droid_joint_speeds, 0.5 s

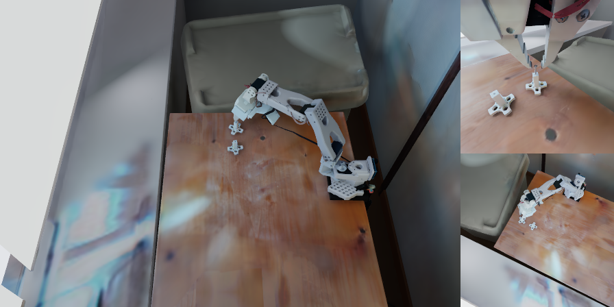R joints 34 37 -37 70 -86, 252 -178 63, 28 -19 -94, -55 -84 1, 15. Camera 267 555 915, 1 -58 -82, -100 -2 0

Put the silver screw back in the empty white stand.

[0.01, -0.72, 0.66, -0.06, 0.01, 0.86]
